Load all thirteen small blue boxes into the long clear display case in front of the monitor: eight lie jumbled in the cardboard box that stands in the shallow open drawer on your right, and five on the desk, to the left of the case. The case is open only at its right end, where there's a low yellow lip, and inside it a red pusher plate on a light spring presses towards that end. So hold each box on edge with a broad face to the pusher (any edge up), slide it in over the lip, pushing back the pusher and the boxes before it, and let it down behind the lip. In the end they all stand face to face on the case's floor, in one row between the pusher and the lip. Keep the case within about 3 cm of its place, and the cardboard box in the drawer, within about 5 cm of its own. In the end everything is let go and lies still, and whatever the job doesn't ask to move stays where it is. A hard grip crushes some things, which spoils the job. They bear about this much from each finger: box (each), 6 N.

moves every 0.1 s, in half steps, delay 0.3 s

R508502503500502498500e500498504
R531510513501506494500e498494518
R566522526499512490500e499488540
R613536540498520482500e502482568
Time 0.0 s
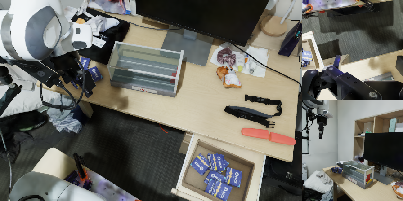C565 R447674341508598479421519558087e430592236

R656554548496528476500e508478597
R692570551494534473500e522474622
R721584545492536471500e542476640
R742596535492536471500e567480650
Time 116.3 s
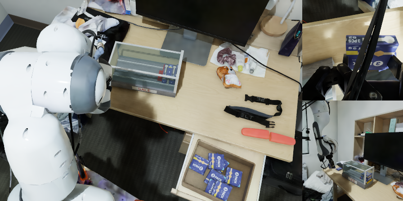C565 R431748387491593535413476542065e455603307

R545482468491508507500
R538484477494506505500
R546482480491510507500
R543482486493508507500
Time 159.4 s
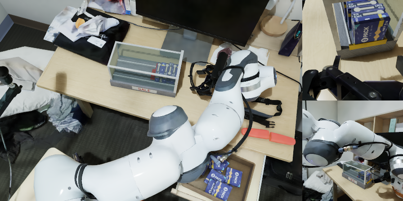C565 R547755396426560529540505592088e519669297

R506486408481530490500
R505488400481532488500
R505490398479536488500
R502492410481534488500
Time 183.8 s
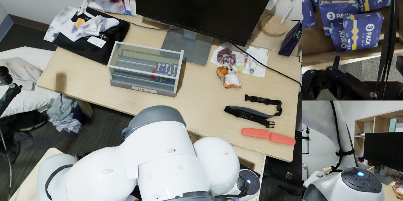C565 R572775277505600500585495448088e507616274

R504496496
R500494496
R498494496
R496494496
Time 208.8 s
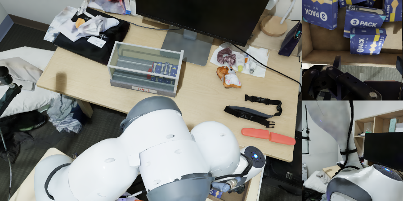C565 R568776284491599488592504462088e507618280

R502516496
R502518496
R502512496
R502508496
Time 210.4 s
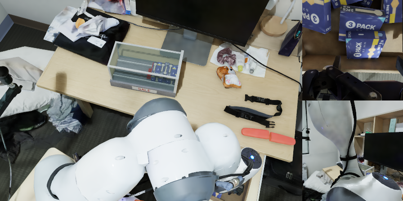C565 R568781283493599487592502461088e510622281

hold
R498512498
R496524496498500500500
R496534496
R496538496496502500500
R500540496
R504536498
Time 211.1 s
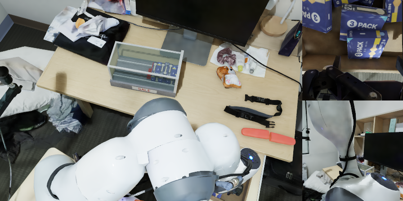C565 R568783283493599487592502461088e510622282

R508532499
R510530499
R512526499
R512524501
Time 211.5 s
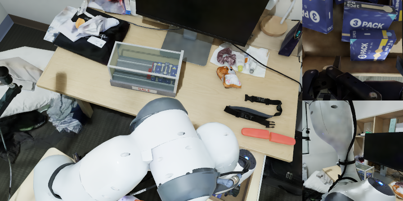C565 R566786282493599486592501460088e511625283

R512524501
R512520501
R512518501
R512514501
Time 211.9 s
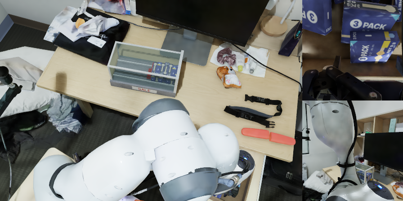C565 R566789282493599485592501460088e512626283

R512512503
R512512503
R510512503
R508510501
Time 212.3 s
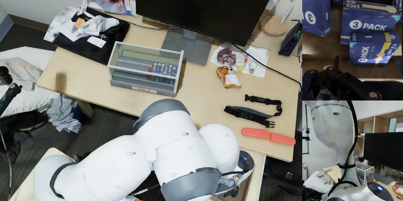C565 R566790282493599485592501460088e513627283

R504508500
R502504500
hold
hold
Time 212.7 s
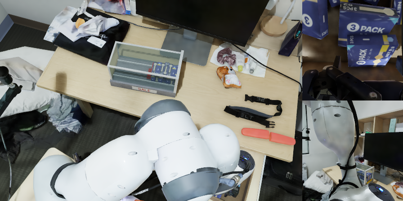C565 R567791282493599485592501460088e513628284

hold
hold
hold
hold
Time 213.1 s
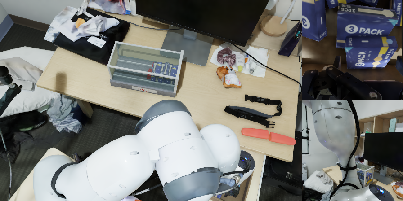C565 R568791282493599485592501460088e514629284

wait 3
R498498500500500500476
R498498500500500500476
R498498500500500500479
R498498500500500500489
hold
hold
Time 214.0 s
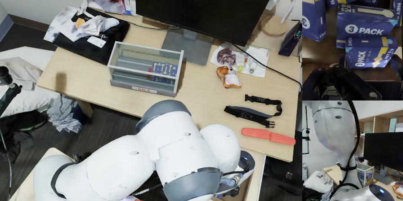C565 R568791282493599485592501460064e514629284

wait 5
R500474504
R501450508
R503428510
R501412512
R499406512
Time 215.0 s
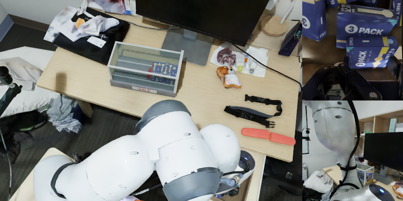C565 R568790282493599485592500460063e513627283

R495404512
R493432507
R492458503
R490482499
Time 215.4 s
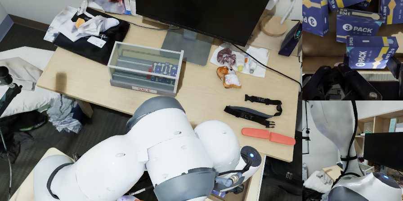C565 R570778284494599486591500460063e509620282

R492496497
R494500497
hold
hold
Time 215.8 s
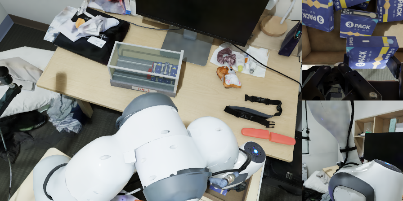C565 R569773285493599486591500460063e505616281

hold
R504498500
R504498500
R504498500
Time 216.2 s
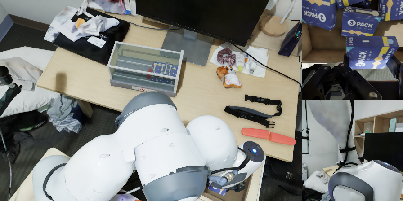C565 R568773285493599485592501460063e505616282

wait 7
R501476516502498500500
R501450532504496500500
R496428564514484505500
R490416591521474510500
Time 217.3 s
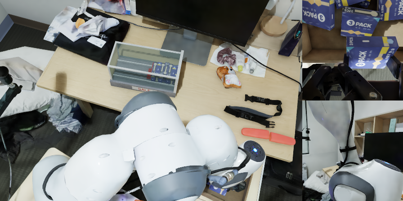C565 R569772285493599485592500460063e504615282

R483424601529466513500
R481440599533464513500
R483462575529470511500
R484476573529470511500
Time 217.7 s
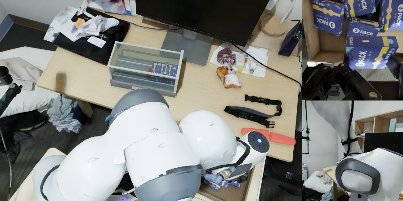C565 R569764294492599489594504467063e501611280

R483482581529468513500
R486486573527472510500
R487486581527472510500
R486488587529470511500
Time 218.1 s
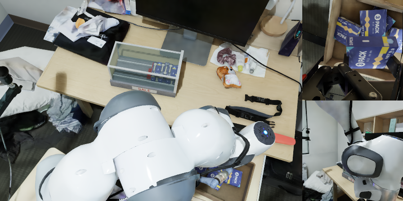C565 R566756306487599500598513484063e498607277

R489492579527474510500
R491496586529472511500
R490500591531470513500
R493506582529474513500
